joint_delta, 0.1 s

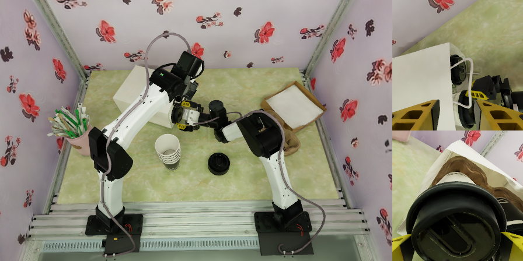R joints 30 134 70 51 -37 -44, 440 70 78, 37 91 -17, 79 -22 57, 74. L joints -38 113 119 -56 -22 5, 443 42 272, 69 -6 -72, -43 -84 -33, 32. Camera -168 8 965, 51 0 -86, -2 -100 0

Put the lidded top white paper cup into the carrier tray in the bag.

R510528550488519503496 L500500500500500500501
